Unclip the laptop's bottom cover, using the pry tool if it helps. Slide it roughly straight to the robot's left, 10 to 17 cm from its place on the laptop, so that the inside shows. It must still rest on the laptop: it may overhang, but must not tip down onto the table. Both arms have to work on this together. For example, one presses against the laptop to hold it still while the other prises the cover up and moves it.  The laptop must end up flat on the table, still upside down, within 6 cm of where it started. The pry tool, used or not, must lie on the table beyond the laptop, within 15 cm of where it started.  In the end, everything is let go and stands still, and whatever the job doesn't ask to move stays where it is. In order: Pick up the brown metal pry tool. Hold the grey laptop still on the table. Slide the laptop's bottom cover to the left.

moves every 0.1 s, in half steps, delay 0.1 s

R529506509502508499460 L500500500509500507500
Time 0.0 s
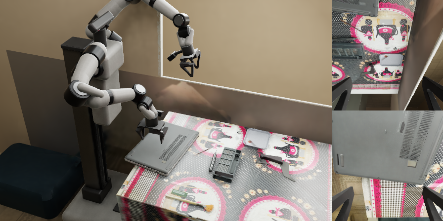C534 R484779595502600499595498468089e416694560 L534725661529595489533501594089e458643707

R552514522506516498460 L497502503520500514500
R565518528507518495460 L498502501522500515500
R558524532508518497467 L493508492521502518500e545518484
R561524529508518499483e562546514 L495508487521500518500e549522483
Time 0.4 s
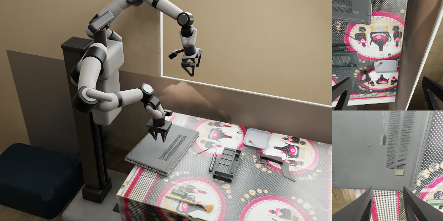C534 R493781597504600501591496459038e423699560 L535724663524597499533493594089e461644703

R563520528508518497495e559542517 L495512491519498519500
R563516528508518497500 L502536493513498519500
R568514529507518495500 L499562475502500523500
R559522530508518497500 L499576475499500526500e569550484
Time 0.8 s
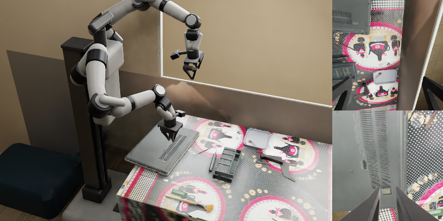C534 R506784601507600504585496447020e435709563 L535726659513599510534486593089e469648698

R558524532508518499500 L499574473499498526500e567556487
R562522531508518499500 L498572471497498527500
R564518530508518497500 L498572475498498524500
R562518531507518495500 L490574478497500522500
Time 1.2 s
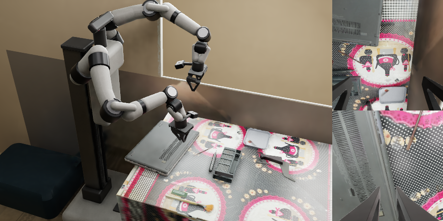C534 R521788606510599508575497434020e446720570 L536742654494599509533494594089e483660693

R564520530507518495500 L484574478495502523500
R561520529508518497500e546524545 L485572482495502523500
R561522527508518497500e545520548 L482574492494502519500
R561520527508518497500 L476574494491504516500
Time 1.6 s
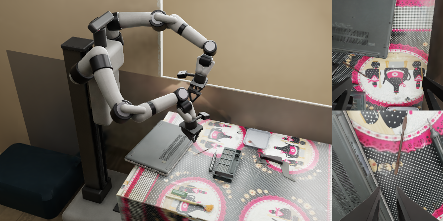C534 R534792611514599510565498424020e455727579 L535756650480598506534502594089e491671690

R563516528507516495500 L475570496491504516500
R546530528505510496500 L475570501491504516500
R529544522 L474572505492502513500
R522548515503502501500 L475570507492502513500
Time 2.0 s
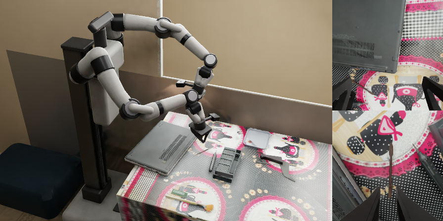C534 R545796615518598511557499418020e462730588 L530770649470595501537511592089e496681690

R518548508 L474570505490502514500
R515548512 L473570503491502516500
R510548509 L475564507493502515500
R506534504 L482542504495500510500
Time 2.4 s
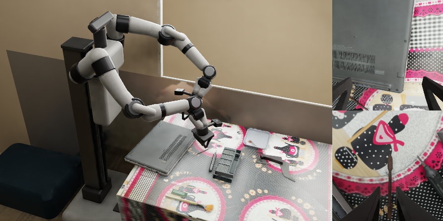C534 R548806616517598511556500417020e464733594 L525784650462592496538520590089e500690692

R503512503 L484532502496500508500
R503500503 L488530502496500506500
R503498503 L492528501496500506500
L490526501496500506500
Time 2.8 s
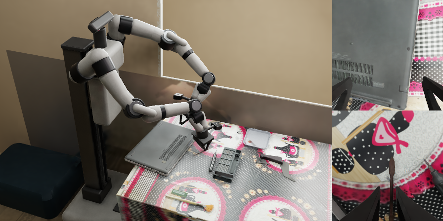C534 R548809616516598511556500417020e465734595 L522791650458590493538524589089e501697693

L489524506498502507500
L492516501498502505500
Re502490495 L494512500
Re502490495 L493510498499500503500
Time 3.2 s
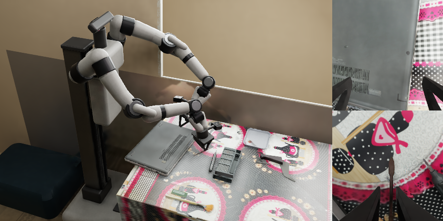C534 R549809616517598512556500417020e465734595 L521795651455589492537527589089e502701693

R502498495 L496510499
L493510498498500505500
R498504501 L495510498
L496506499
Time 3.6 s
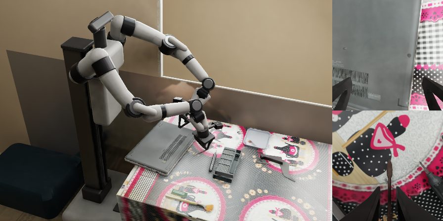C534 R550808616518598512556500417020e465733595 L520797650454588491537528589089e502703693

R496502501 L496502499
hold
hold
hold
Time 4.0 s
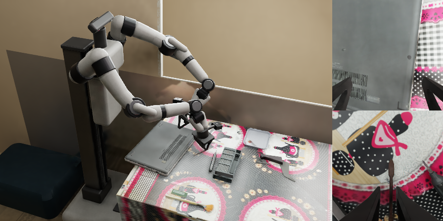C534 R549809616517598512556500417020e465733595 L520798651453588491537528589089e502704693

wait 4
R504504501 L496516495
R506510500 L495532491
R506510500 L493538492
R508506504 L493534492
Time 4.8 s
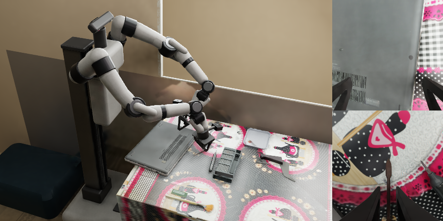C534 R549810616517598511556500417020e466733595 L519801650453588492537529588089e502706692

R506506504502500499492 L497520492
R503504503501500497492 L497510491
R499504503500500500484 L496504489
R499504503500502500488 L499502490
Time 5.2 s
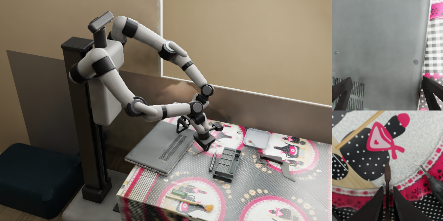C534 R550811616518598511556499417008e466733596 L518804649452587492537529588089e502709690

R493494505 L499502490
R484486508 L500502489
R483470506 L501502491
R488458496 L501502491
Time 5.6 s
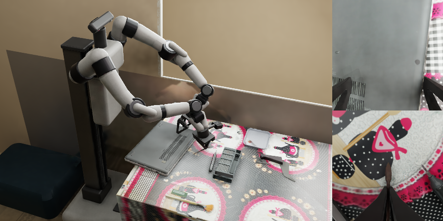C534 R550809617519597512556499417004e465734595 L518804648452587492537529588089e502709690

R479448482499498503497 L499502492
R471440472499496503497 L499502492
R473454471 L499500492
R462482460497494503497 L500500494
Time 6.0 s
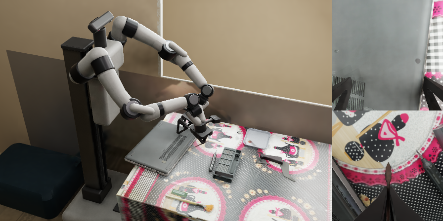C534 R546798614519598512557499418004e461730588 L519805648453588492537528589089e502709690

R448498455497490503498e462470446 L500500494e498496488
R438504446498490505498e453466440 L499500496e498494488
R467500455496496501498 L498498494
R470494464498492501498
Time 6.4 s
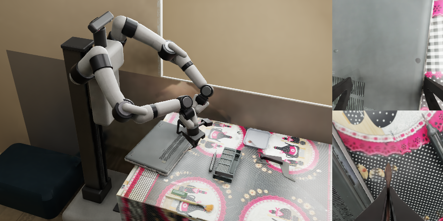C534 R535798606514598510562499421004e454725578 L519805648453588492537528589089e502709689

R458494466500488500498
R445496447499488503498
R462502458497496503498
R463502467497494503498
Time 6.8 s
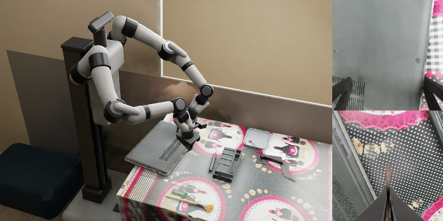C534 R529796599515598511567498426003e448721571 L519805648453588492537528589090e502709689

R457496469501488502498
R444498450499488503498
R464500458
R464500464497494503498
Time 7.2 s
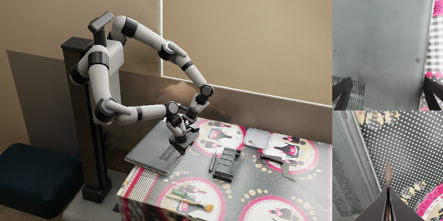C534 R520797592512599511571499430003e440716566 L519805648453588492537528589090e502709689

R457496469499488503498
R443498448497488503498
R466498459496494501498
R466498465498494501498
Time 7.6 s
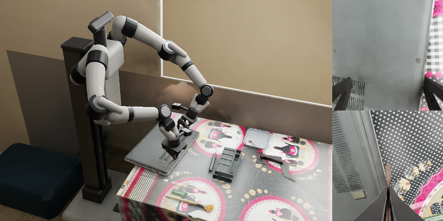C534 R510797583510599509576499435003e432709562 L519805648453588492537528589090e502709689

R458496466500488500498
R441500447498488505498
R462500460497496503498
R466498465496494501498 Le497496491
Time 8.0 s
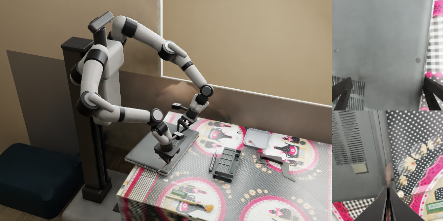C534 R502797575508599509580499440003e424704559 L519805648453588492537528589090e501708688

R458496466498488501498 Le497496491
R441498449497488503498
R462498460497494503498
R462502471497494503498
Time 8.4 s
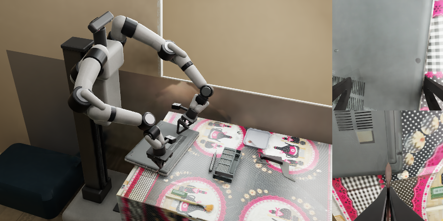C534 R493797568507599508584499445003e417699559 L519805648453588492537528589090e501708687

R460506478499490503498
R451508469497492503498
R466504476499494503498
R478510497
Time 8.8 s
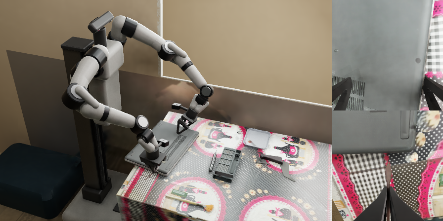C534 R486797563506600507587498450003e412695559 L519805648453588492537528589090e501708687

R483516512
R483520519
R488516515
R493512509
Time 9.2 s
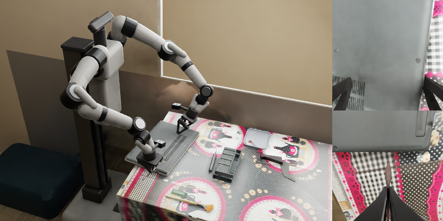C534 R483800565505600508587500451003e411695559 L519805648453588491537528589090e501708687

R493510509
R492510507
R492510507
R491508505
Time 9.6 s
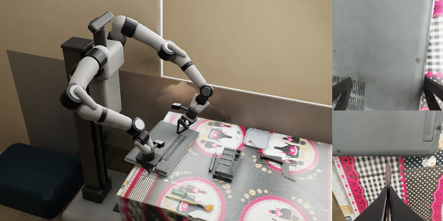C534 R482801566505600508588499452003e411696559 L519805648453588492537528589090e501708687

R492508507
R496506501
R497504499
hold
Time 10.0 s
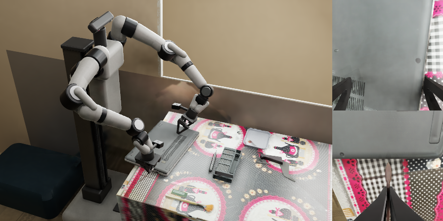C534 R481802567505600508588500452003e411696559 L519805648453588492537528589090e501708687

hold
R496508506
R492514513
R487514517
R487512517
R487510511
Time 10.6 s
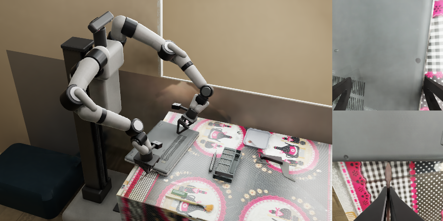C534 R480804569505600508587500451003e411697559 L519805648453588492537528589090e501708687

R484512510
R483512510
R477514513
R472514516
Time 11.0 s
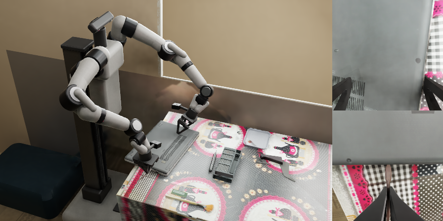C534 R479805570507600506588497452003e410697559 L519805648453588492537528589090e501708687

R469514520
R466512523502502506497
R471508525
R481502524
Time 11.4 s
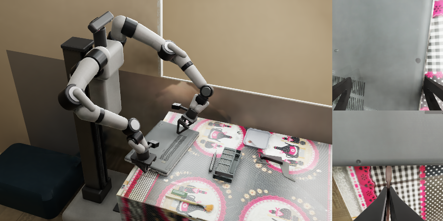C534 R476806572508600505587496452004e409697559 L519805648453588492537528589090e501708687

R491498522
R498496524
R502494525
R507494525
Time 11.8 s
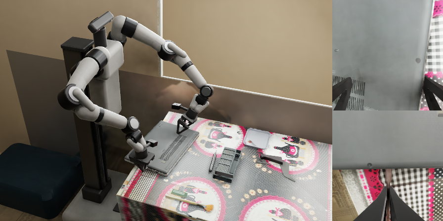C534 R474806574506600505587497450004e409697559 L519805648453588491537528589090e501708687

R510492528
R512484528
R512478528
R513472525 Le497496491
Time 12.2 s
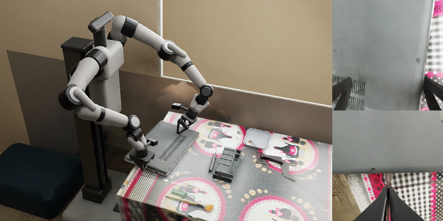C534 R474805576504600504586499450004e409697559 L519805648453588491537528589090e501708687

R513468523 Le497496491
R510468511
R506472506
R505480509
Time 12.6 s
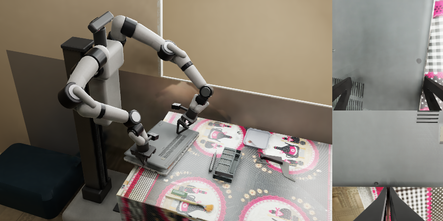C534 R475800580505600507587499451004e409695559 L518805648453588492537528588090e501708686

R504488511
R505498513 L502500506
R506502517 L503498508
R507506519 L508496512502500499500
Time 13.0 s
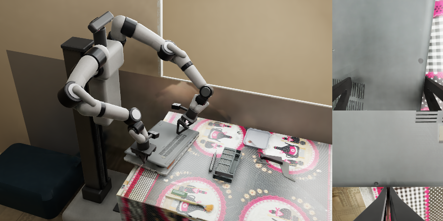C534 R476799580504600506587499451004e409694559 L518805648453588492537528588090e501708686

R508510523 L512496521
R511516524 L518494532507500495500
R508520523 L521492541511500494500
R508518523 L524476538516500492500
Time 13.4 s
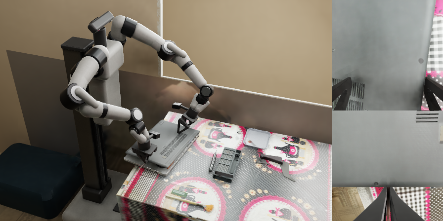C534 R477801582504600506587499450004e411696559 L519805649453588492537528589090e501708687

R508514516 L526462531517500490500
R506508511 L523464522514502491500
R505504507 L518468515510502492500
R505504502 L514474516509502495500
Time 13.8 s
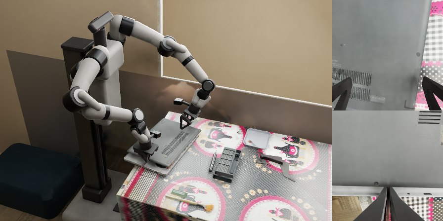C534 R478803586504600508588500452004e413699559 L523799653458591500537518591090e501702687

R505504502 L513478512508502497500
R505502502 L511480513508502497500e495486487
R504500501 L510484511507500495500
R504500501 L512484509505500496500
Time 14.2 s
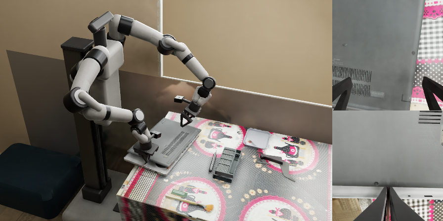C534 R478804587504600508588500452004e414700559 L524796654458591503538514591090e500699685

R504502501 L513484508505502496500
R504502501 L512488510507502495500
L511486513508502497500
R501500502 L511488513506500498500
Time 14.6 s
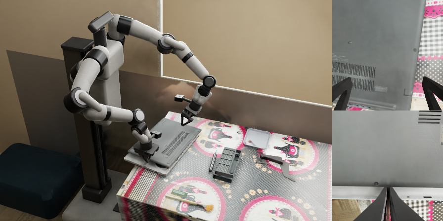C534 R478804587504600508588500452004e414700559 L525793653460591504538513592090e499698684

L509492514
L507496514
L506498517505502496500
L505498515506502498500
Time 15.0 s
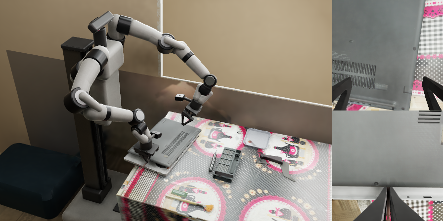C534 R479804587505600507587500452004e414700559 L525792653460591504538512592090e499697684

L507498513
L508500510
L499500504
hold
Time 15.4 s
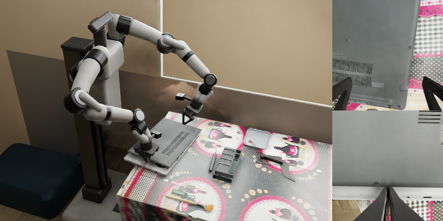C534 R479804587504600507587500452004e414701559 L526792654461592506538511592090e499697684

L501500504
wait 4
R509500520 L505472507500498500500
R519502540 L510442511499496503500
R517502536 L513446508
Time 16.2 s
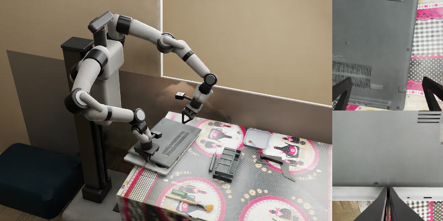C534 R479804588504600506587500451004e415702559 L525789655459591507538510592090e499696684

R518500538 L517446511498496501500
R519500542 L514438514499494504500
R518498538 L511454513
R513498538 L516456509498496501500
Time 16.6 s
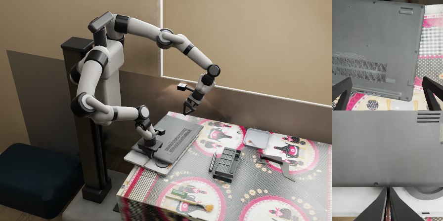C534 R483805595504600506587500451004e420706560 L528778657457590506536511593090e498691685

R513500529 L508456506
R513500531 L511458507498496501500
R512500528 L508464504
R510500522 L506478500
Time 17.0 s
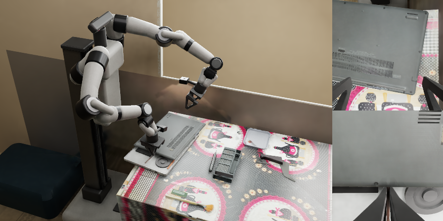C534 R485805601504600507587500451004e424710560 L529771660456590505534512593090e497688684

R510500522 L502490495
R509500520 L499498496e490504472
R505500515 L497500497e489506470
R504500511 L500496487
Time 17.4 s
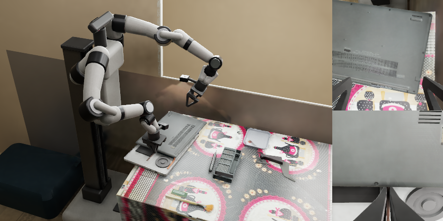C534 R487805605504600507587500451004e427712561 L529769661455589504533512594090e496687683

R504502511 L504496494
R507500513 L506502511
R507500513 L505502509
R505500507 L505502509
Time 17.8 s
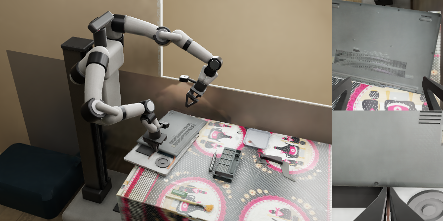C534 R488805607505600507588500452004e428714562 L529768659455589503533514593090e496687681

L503502503
hold
hold
hold
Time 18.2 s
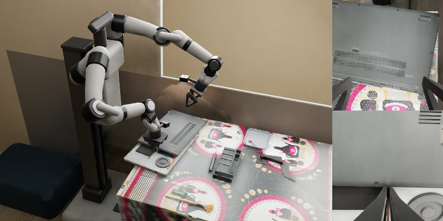C534 R488804608505600508588500452003e429714562 L529768659455589504534513593090e496687681

hold
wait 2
R484502474
R471504449
R472502453
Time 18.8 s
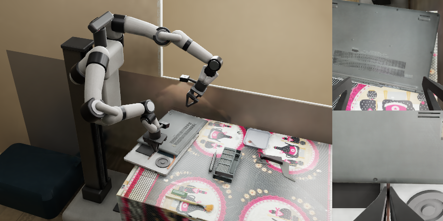C534 R487805605505600507587499451003e427713562 L529768659455589504534513593090e495687681

R480490456
R489476457
R527458463
R565450485502498499498
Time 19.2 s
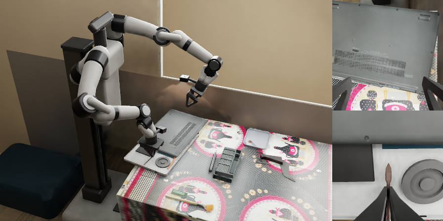C534 R484804596505600507587499450003e421707560 L529768659455589504534513593090e495687681

R583464519505496496498
R577484526505498496498
R563500535
R537504525
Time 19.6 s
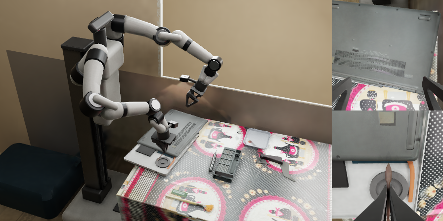C534 R500796597507599509587498451004e429707561 L529768659455589504534513593090e495687681

R540500524504498499498
R557498522
R571498528503498497498
R542498528
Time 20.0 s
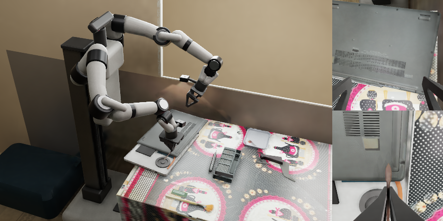C534 R508798600507599511587500451003e436711564 L529768659455589504534513593090e495687681

R544496522503498497498
R557500522504500499498
R573498531
R544496529
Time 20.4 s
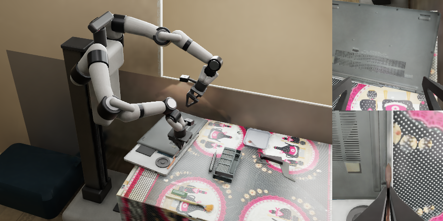C534 R520798605507599513587500450004e444715568 L529768659455589504534513593090e495687681

R544494527505496496498
R557496522505498496498
R572496529
R543498531
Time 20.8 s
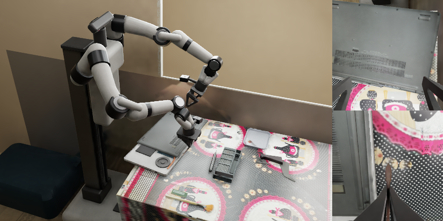C534 R530798609509598515586500450004e451717574 L529768659455589504534513593090e495687681

R545500531505496496498
R552508522506498498498
R546506522
R521522524
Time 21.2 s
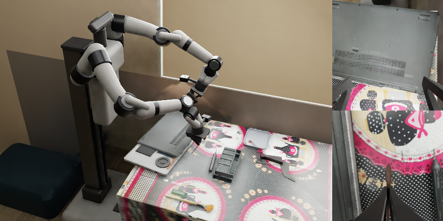C534 R541798612511598517586499450004e458719580 L529768659455589504534513593090e495687681

R511534513
R507538508
R503520503
R504512505
